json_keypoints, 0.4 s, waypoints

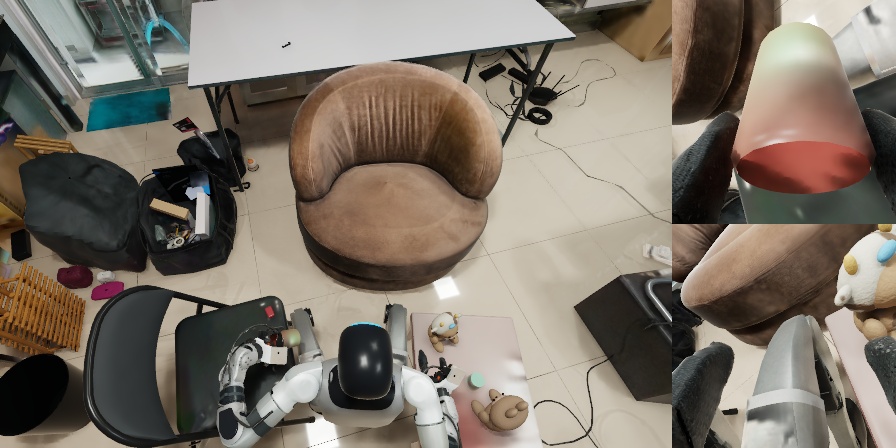R 116 -232 495, 95 6 -32, -12 -83 -54, 74. L 138 246 529, 51 -45 -74, -82 3 -58, 59. Camera -171 46 1637, 56 3 -82, 5 -100 -1
{"right": {"points": [2.0, -239.8, 533.1, 121.4, -193.0, 520.6, 109.8, -271.1, 469.8]}, "left": {"points": [77.6, 299.5, 617.1, 105.8, 246.6, 505.8, 170.6, 244.5, 551.6]}}

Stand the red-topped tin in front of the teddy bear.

{"right": {"points": [67.0, -209.5, 517.8, 156.0, -118.5, 538.0, 181.6, -177.1, 468.6]}, "left": {"points": [133.1, 240.8, 592.2, 188.7, 155.4, 526.1, 212.3, 156.3, 555.8]}}
